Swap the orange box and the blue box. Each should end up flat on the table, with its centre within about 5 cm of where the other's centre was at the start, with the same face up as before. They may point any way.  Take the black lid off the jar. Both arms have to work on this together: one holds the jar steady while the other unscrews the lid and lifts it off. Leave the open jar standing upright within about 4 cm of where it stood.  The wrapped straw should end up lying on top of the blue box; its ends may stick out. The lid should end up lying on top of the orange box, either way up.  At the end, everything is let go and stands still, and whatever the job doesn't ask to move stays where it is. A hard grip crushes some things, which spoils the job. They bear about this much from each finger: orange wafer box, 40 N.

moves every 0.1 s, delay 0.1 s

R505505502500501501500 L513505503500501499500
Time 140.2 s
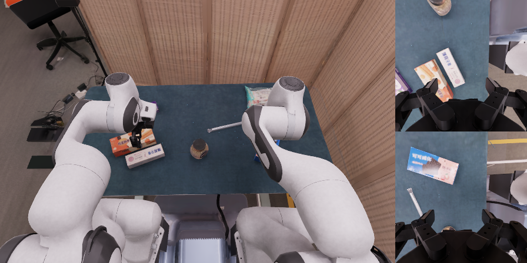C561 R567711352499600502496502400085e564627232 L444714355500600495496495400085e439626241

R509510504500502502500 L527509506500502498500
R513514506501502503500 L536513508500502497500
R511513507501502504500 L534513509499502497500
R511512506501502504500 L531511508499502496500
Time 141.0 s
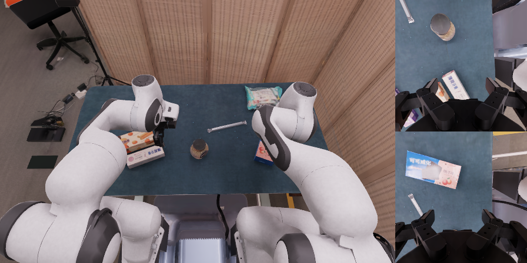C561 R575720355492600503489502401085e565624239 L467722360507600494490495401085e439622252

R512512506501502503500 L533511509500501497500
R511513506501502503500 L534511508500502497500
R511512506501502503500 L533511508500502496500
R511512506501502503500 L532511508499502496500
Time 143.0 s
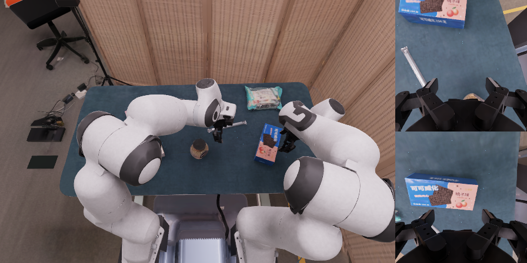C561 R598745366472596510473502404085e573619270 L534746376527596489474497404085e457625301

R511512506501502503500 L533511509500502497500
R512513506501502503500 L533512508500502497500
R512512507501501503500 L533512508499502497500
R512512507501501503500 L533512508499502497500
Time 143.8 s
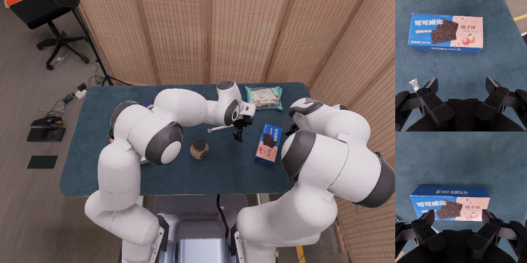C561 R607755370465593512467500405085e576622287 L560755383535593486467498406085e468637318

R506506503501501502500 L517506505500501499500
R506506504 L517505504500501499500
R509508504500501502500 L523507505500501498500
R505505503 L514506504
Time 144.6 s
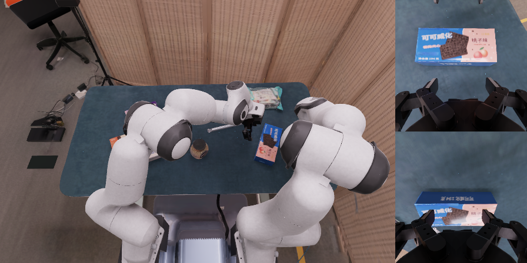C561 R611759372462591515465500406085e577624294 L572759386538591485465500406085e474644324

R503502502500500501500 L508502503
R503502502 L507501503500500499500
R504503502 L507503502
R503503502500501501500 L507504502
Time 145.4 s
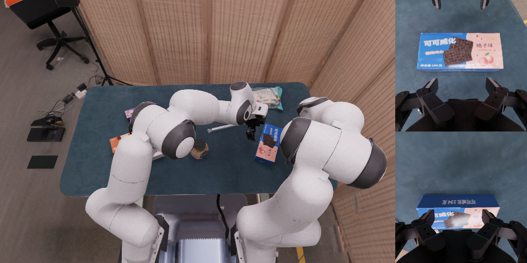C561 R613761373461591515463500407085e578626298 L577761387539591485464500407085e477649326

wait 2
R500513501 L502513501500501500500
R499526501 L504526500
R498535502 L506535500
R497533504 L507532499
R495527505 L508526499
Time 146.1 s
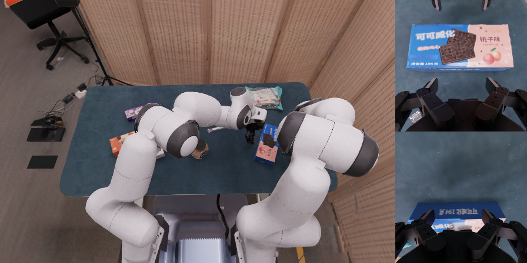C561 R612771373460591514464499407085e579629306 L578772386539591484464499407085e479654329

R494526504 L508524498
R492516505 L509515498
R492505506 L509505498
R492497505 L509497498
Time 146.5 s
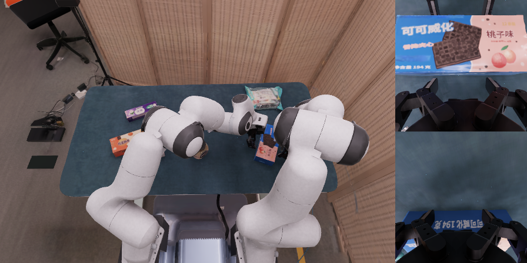C561 R609780375460591515464499407085e579633313 L582780385539591485464500407085e483660332

R492498503 L508499496
R493498502 L506498496
R494496502 L505496497
R494483501 L504484497
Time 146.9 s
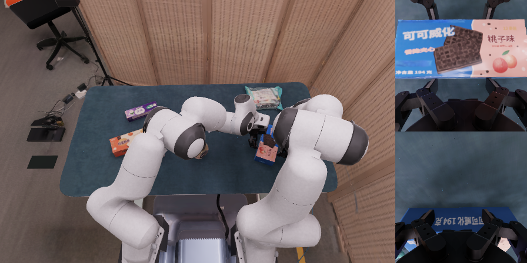C561 R608779376461591515464500407085e578632311 L583780385538591485464500407085e484660331

R494472501 L504472497
R494453501 L503453497
R493445500 L503444496
R494464499 L503464495
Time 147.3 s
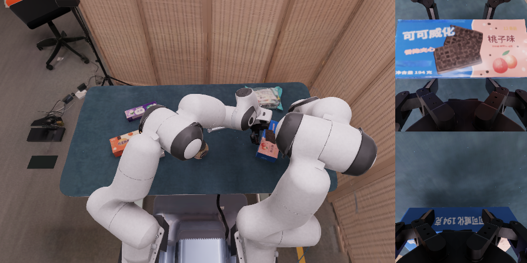C561 R608766376461591516463500407085e577628304 L584767386539591485464500407085e482655328

R494489498 L502489495
R494508499 L503507495
R495503502 L504502498
R495496503 L505494499
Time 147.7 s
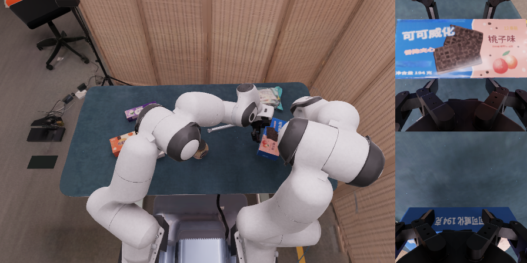C561 R607761375461591515463500407085e577625297 L583762385538591485464499407085e480651326

R495497501 L504496497
R495500500 L504499496
R495500500 L504500497
R495500501 L504499497
R495500501 L504499497
R495500501 L504499497
R495500501 L504499497
R495500501 L504499497
R495500501 L504499497
R495500501 L504499497
R495500501 L504499497
R485482505500501501500 L494481502499501499500
R475464509 L484463506
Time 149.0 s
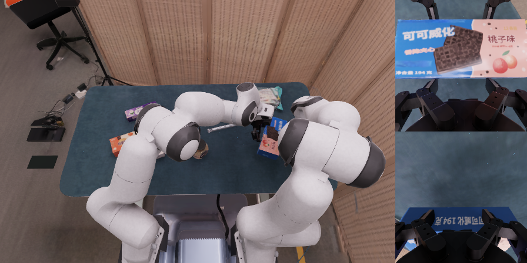C561 R607760376461591515463500407085e576624296 L583760386538591485463500407085e479650326

R466463512500502500500 L475462509499502499500
R466478510 L475477507
R468498510 L476497507
R466499513500501500500 L475499510499501499500
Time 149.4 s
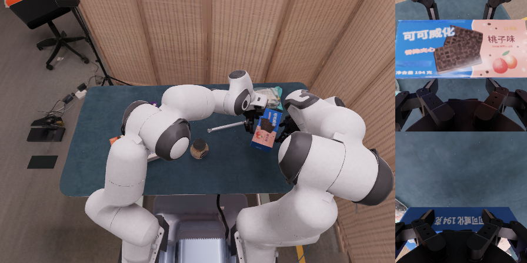C561 R596748380461591516461500408085e574621286 L572749390538591484461500408085e472643323

R464498514 L473496511
R465499513 L473497510500502499500
R466501513500501500500 L474499509
R465501513 L474499509
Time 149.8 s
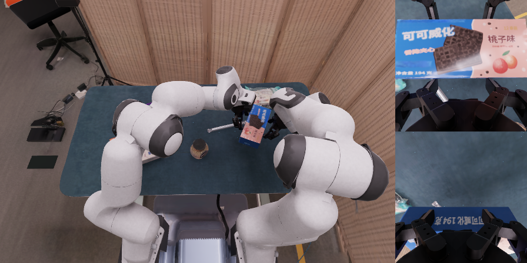C561 R583748385461591517460500408085e571621286 L559749396538591483460500408085e467641324

R465501514500502500500 L473498510499501499500
R465500514 L474498510
R465500515 L474498510499501499500
R466500515500501500500 L474498510
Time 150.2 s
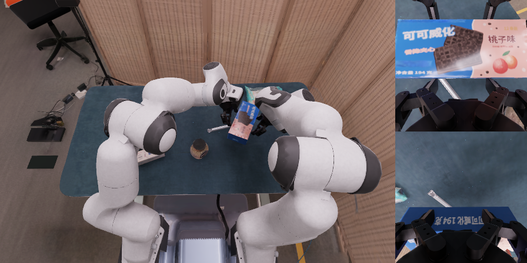C561 R570748390462591518458500409085e569621288 L546749401537591483459500409085e462639324

R465501515 L474498510499501499500
R465500514 L474498510499502499500
R466500514500501500500 L474499510
R466500515 L475499510
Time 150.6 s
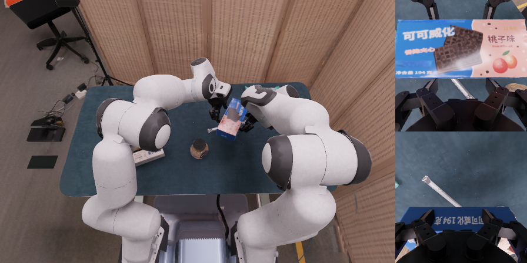C561 R556748395462591518457500410085e566622291 L533749406537591482457499410085e458638325

R466500515500502500500 L474499510500501499500
R465500515 L474498510
R465500515 L474498510499502499500
R466500515501501501500 L474498510
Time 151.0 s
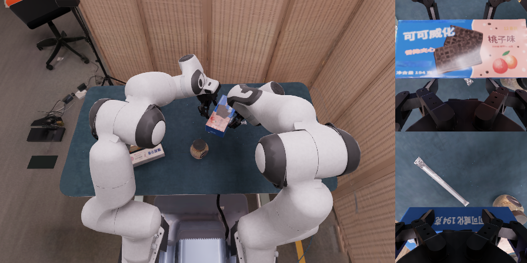C561 R543748400462591518456500410085e562623294 L520749412537591482456500410085e454638325

R466500516 L475499511
R466499516501502500500 L475500511
R466499516 L474500511499502499500
R466499516 L474500511
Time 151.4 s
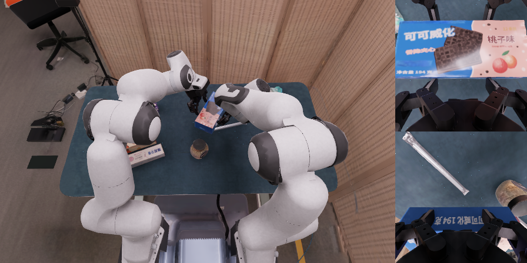C561 R530748405462591519454500411085e559625299 L507748417537591481454500411085e450638327

R466499516500501500500 L474500511
R466499516 L475500511500501500500
R466499516500502500500 L474500511
R466499516 L475500511499502499500
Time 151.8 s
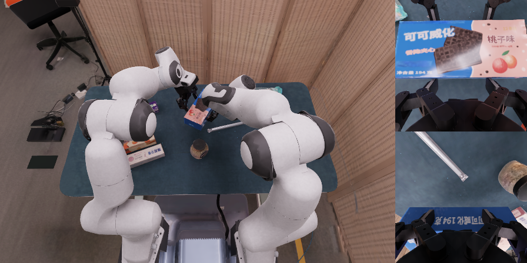C561 R517748410462591519453499412085e554627303 L494748422537591481453500412085e446640329

R468505516 L476506510
R469509516501501499500 L476511510
R476520513 L484521507
R481526510 L490527504499501500500
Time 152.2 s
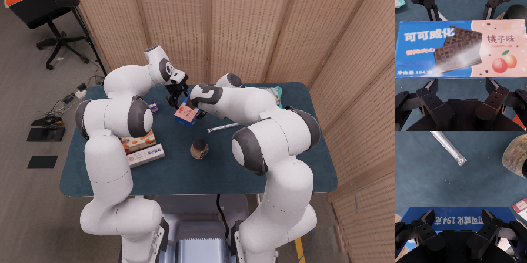C561 R505752414463591519452499412085e550631309 L482751427537591480452500412085e443643332

R491531507 L499532501
R495531506 L502533499
R496530504 L504533498
R496529504 L504531497
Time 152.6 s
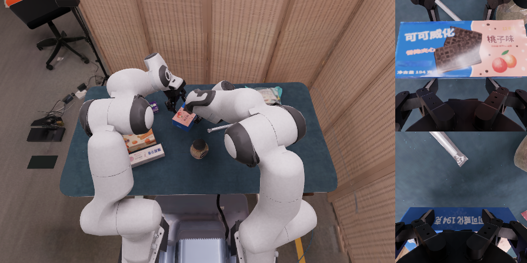C561 R502765415464591519451499413085e546637316 L480765428536591480451500413085e442648337

R496517504 L504520498
R496513505 L504515498
R496511505 L504513498
R496516504 L504518497
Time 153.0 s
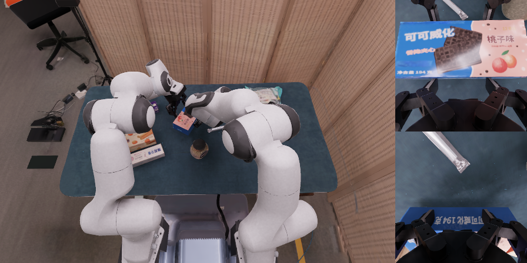C561 R502774415464591519451499413085e546642321 L479773428536591480451500413085e442652341

R496512504 L505515497
R496506504 L505509498
R496504504 L504506498
R496505504 L504507497
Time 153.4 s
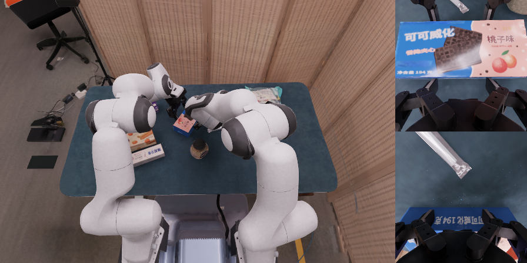C561 R502779415464591519451499413085e545645324 L479778428536591480451500413085e442655342

R499502503 L502504499
R502500501 L500501500
R505500499 L497501501
R506500497 L495501502
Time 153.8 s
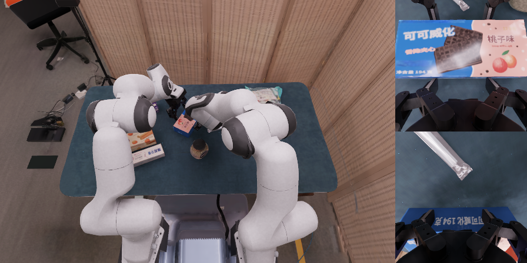C561 R502780415463591520451499413085e546645325 L479780429536591480451500413085e442656343

R505500498 L496501502
R503499499 L497501500
R501500501
hold
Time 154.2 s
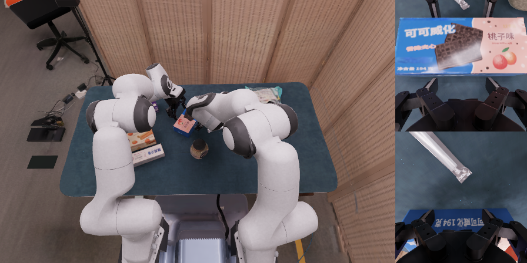C561 R503780415463591520451499413085e547645325 L478780429537591479451500413085e442656343

hold
hold
hold
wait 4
R502488498500501500460 L496478503500500500460
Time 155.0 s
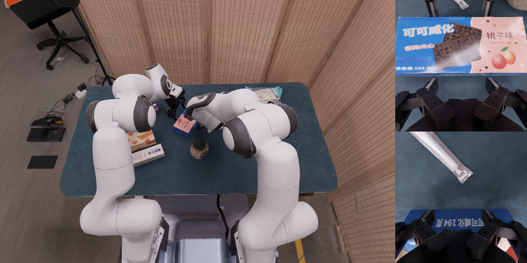C561 R504780415463591520451500413085e547644324 L478780429537591479451500413085e441655343

R505476497500501500460 L492457505500500500460
R506466495500500500464 L483447502500499500463
R506467494499499500473 L477456496499497500472
R500472493499498500483 L473482488499494500481
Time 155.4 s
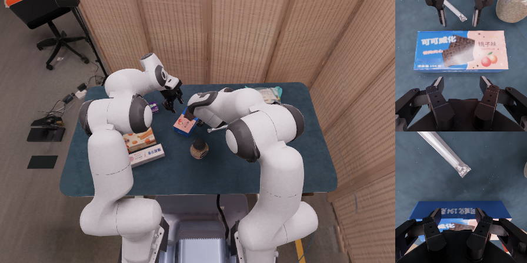C561 R505770414463590521451500413057e548639319 L473763430537591480452500412060e440649338

R495473492499496500493 L473494484500493500489
R487481493500493500500 L472500481501493501500
R484489494500492500500 L472500481501492500500
R482499495499492500500 L472499482501492500500
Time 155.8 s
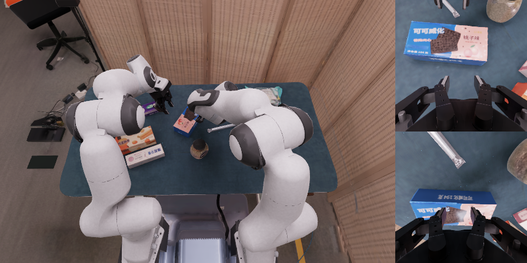C561 R502760412461590518458500409045e549634313 L462760424539591483462499408045e436642331

R481500496499492500500 L471501482501493500500
R480500497500492500500 L473501482500493500500
R480500497500492500500 L473500482500492500500
R480500497500492500500 L471499483501492500500
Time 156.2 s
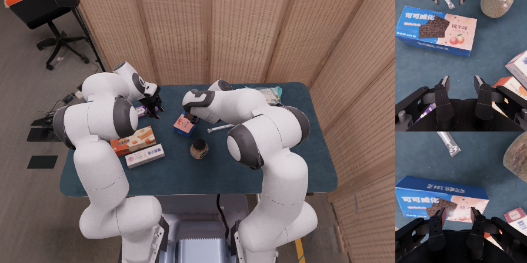C561 R494760409460591513469500405045e548635314 L450760416541590488472499404045e433636325

R481500497499492500500 L472500482501493501500
R481500497499492500500 L472500482500493500500
R480500497499492500500 L473500483500492500500
R480499497500492500500 L471500483501492500500
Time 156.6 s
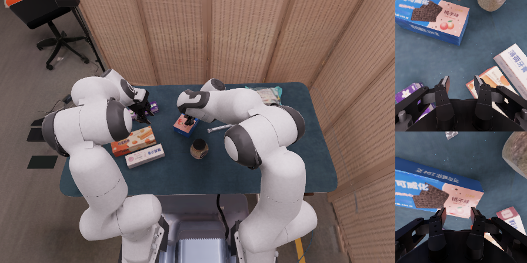C561 R486760407459591508481500402045e546636315 L438760408542590492484499401045e431632319

R481500497500492500500 L472500482501493501500
R481500497500492500500 L472500482500493501500
R480500497500492500500 L472500483500492500500
R480500497499492500500 L472500483501492500500
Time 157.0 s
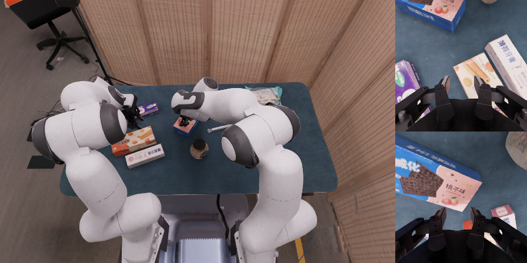C561 R478760406458591503493500400045e544638316 L426760401542591497495499400045e429629314

R480500496499492500500 L472500482501493500500
R481500497500492500500 L472500482500493500500
R481500497500492500500 L472500483500493500500
R481500496499492500500 L471500483500493500500
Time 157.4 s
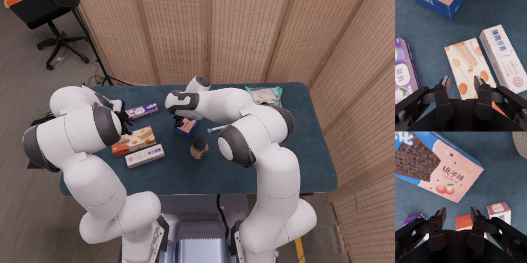C561 R470760404458591498505500400045e542640318 L413760393543590502507499400045e427627309

R481500497499492500500 L472499483501492501500
R481500498500492500500 L472500483501492501500
R480500497500492500500 L473501482500493500500
R480500496500492500500 L472500483500493500500
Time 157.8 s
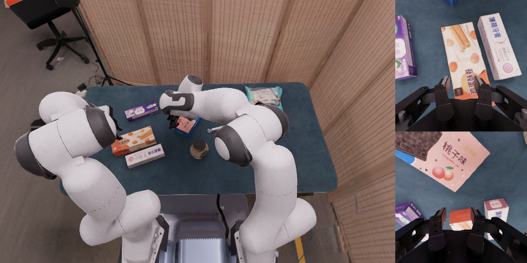C561 R462761402458591493517500401045e539643320 L402761385542591507518500402045e425626305

R481500497499492500500 L471499483500493500500
R489500499499496500500 L484499490500496500500
R490500499499496500500 L487500491500496500500
R490500498500495500500 L486500493500496500500
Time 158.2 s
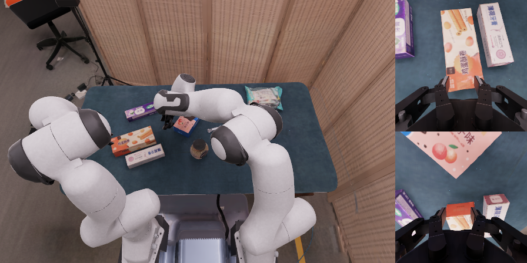C561 R456761400459590489526500403045e537646321 L392760379541591511527499404045e423626303

R486499497500495500500 L481500489500495501500
R492500500 L489500492
R496500499500498499500 L495499496500499500500
R496500499499497499500 L493500496500498500500
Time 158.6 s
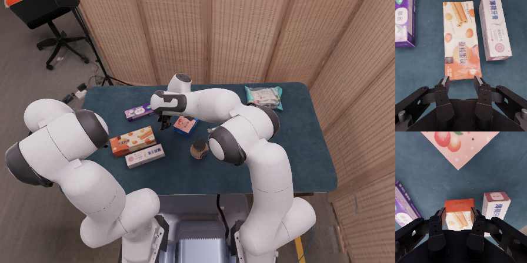C561 R452761400460591487531500405045e535647322 L387761376540591513532500405045e422625302

R493499499 L490500494
R494500500500498500500 L492500495500498500500
R496500499 L495500497
R496500498500498500500 L494500497500498500500
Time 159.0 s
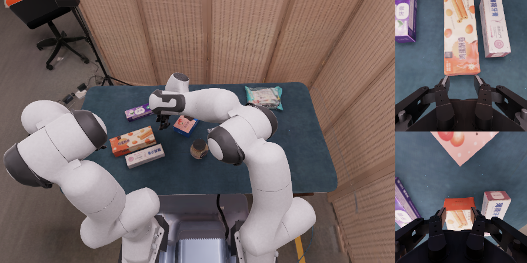C561 R450761399460591486534500406045e535648322 L383761374540591514534500406045e421625301

R495500499 L493500496
R495500500500498500500 L494500496500498500500
R497500500 L497500498
hold
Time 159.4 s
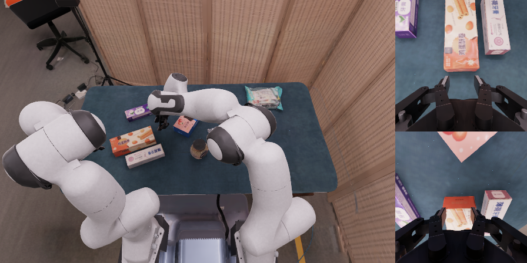C561 R449761399460591485536500407045e534649323 L381761372540590515536500407045e421625301

hold
hold
R499512499 L501513501
R497526499 L502526501
R495535499 L503536502
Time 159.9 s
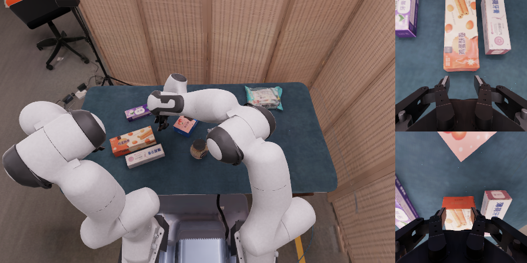C561 R448764398461591484537500407045e533650323 L381763372540590515537499407045e420626302

R492533499 L504534503
R492526498 L505528504
R491525498 L506527504
R490515498 L507517504
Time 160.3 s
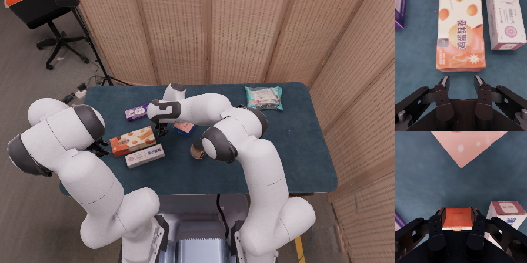C561 R446777397461591484537500407045e530657327 L384777373540590515537499407045e416631310

R489505498 L508506506
R490496497 L508498505
R491498496 L508499503
R494499497 L507498501
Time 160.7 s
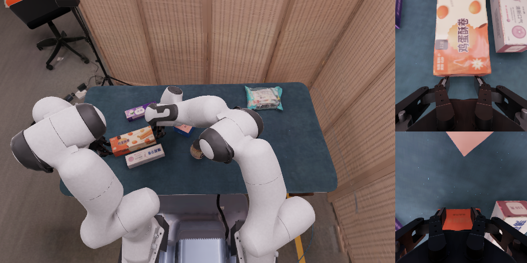C561 R443780396461591485537500407045e528659328 L386779374539591515537500407045e416632312

R495497498 L505496502
R495484498 L505484502
R495472497 L506474501
R496453496 L506455500
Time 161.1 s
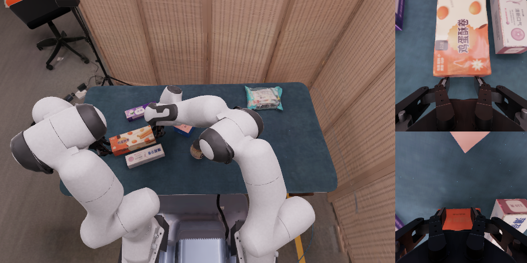C561 R442777397461591485536500407045e529658327 L386776375539591516537500407045e417630310

R496445495 L506446499
R496466495 L506465499
R497491495 L506490500
R497509496 L506509500
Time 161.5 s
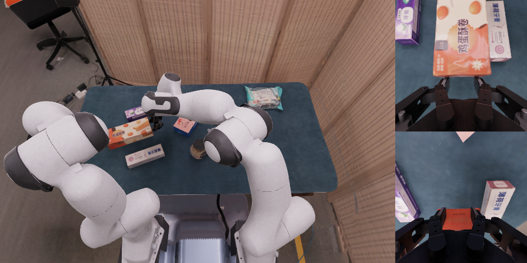C561 R442759396461591485537500407045e532649322 L386759374539591516537500407045e423624299

R495503499 L505504503
R494494499 L504497503
R495496497 L504498501
R495500496 L505500501
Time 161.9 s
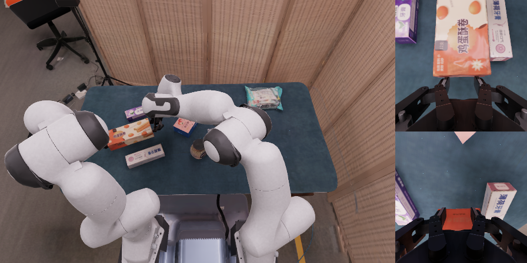C561 R443761397461591485537500407045e532649322 L386761374539591516537500407045e423624300

R495500497 L505500501
R495500497 L505500501
R495500497 L505500501
R495500497 L505500501
R495500497 L505500501
R495500497 L505500501
R495500497 L505500501
R495500497 L505500501
R495500497 L505500501
R507482495499502501500 L515482502500502500500
R518465493499504501500 L525464503500504500500
R529464491499504501500 L536464503499504499500
R530479490500503501500 L537481500499504499500
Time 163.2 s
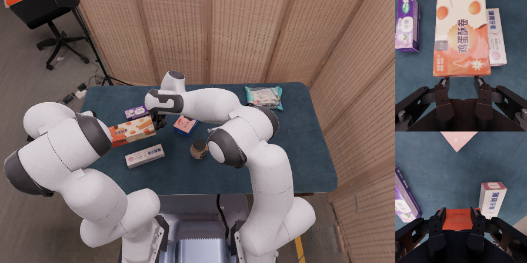C561 R449752396461591486533500406045e535644319 L392751376539591515534501406045e427622295

R525496491500503501500 L533497500499503499500
R526498493500503501500 L534497501500502500500
R528495493500503501500 L537496501500502500500
R529498492 L538500500500503500500
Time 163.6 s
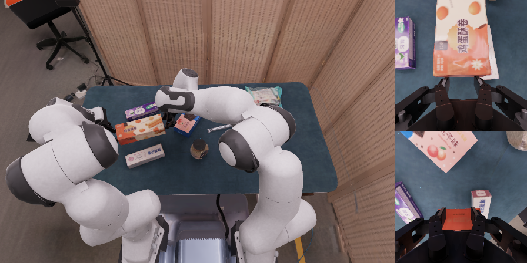C561 R462748394460591487529500404045e542636313 L404748376540591513530500405045e432620288

R529500493500503501500 L538502502
R528499493500503501500 L537500502500502499500
R528499493 L537499501500503499500
R529499493500502501500 L538500501
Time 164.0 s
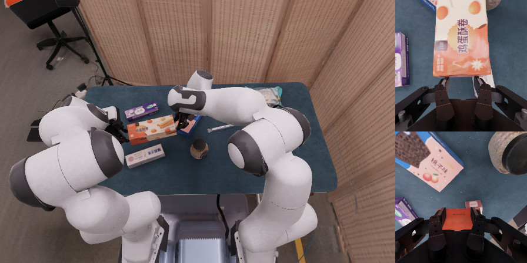C561 R477748392460591489526499403045e548632308 L418748377540591511526500403045e436619285

R529499493500503501500 L538500501500502500500
R528499493500503501500 L537500501500503500500
R528499493500503501500 L537499501
R528499493500503501500 L537500501500502499500
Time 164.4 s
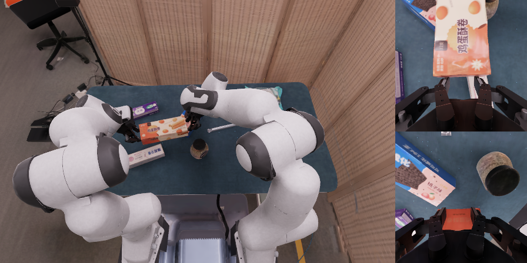C561 R491748391460591490522499403045e552628304 L432748377541591509523500403045e439619283

R528499493 L538500501500503500500
R528499493500502501500 L538500501500503500500
R528499494500503501500 L538499501500502499500
R528499493500503501500 L538500500500502499500
